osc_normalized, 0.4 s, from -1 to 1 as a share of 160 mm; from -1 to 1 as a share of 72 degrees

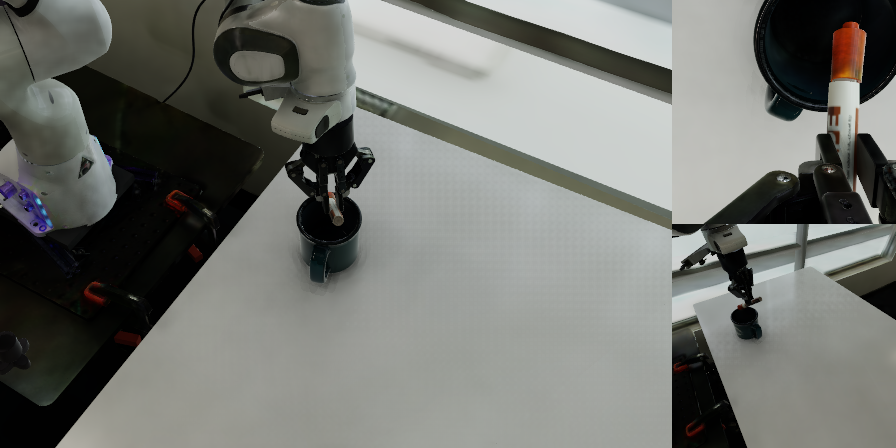R 427 125 176, 13 -13 -98, 72 70 0, 16. Camera 831 -568 1214, -29 51 -81, 87 50 0

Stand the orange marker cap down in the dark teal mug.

[-0.016, 0.028, -0.140, -0.091, -0.086, -0.004, 0.99]
